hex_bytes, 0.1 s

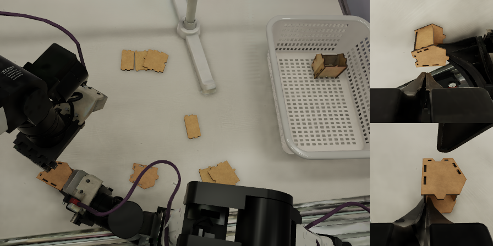R -184 689 118, -90 12 43, 43 -2 90, 2. L -198 611 154, 0 100 -1, 86 0 -52, 0. Camera 719, 8 93 37, 100 -9 0

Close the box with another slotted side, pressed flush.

7F17FF8058057FD7F7FFF7F8801808800800800FFF
